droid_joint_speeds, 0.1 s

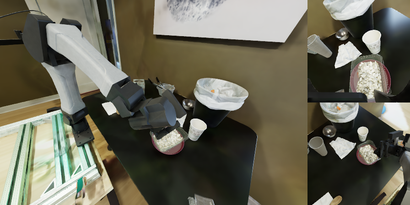R joints -64 101 66 -23 -51 -26, 275 -284 190, 85 4 -53, -18 -92 -36, 63. Camera 34 -481 514, 57 60 -56, 76 -65 6

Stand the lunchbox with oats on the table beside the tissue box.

[-0.18, 0.44, 0.26, 0.00, -0.15, -0.10, 0.19]
